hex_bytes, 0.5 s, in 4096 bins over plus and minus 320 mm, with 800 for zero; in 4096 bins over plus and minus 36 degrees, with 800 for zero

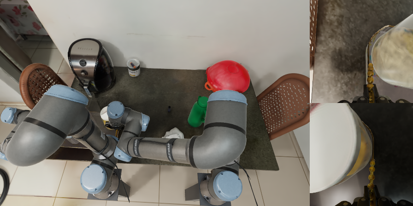R -225 939 391, -17 98 11, 98 18 -4, 9. L -581 974 431, 30 92 25, 95 -30 -4, 9. Camera 1035, 0 85 52, 100 0 0

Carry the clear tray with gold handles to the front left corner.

7E37DB827800800800FF77E57D180C800800800FF7
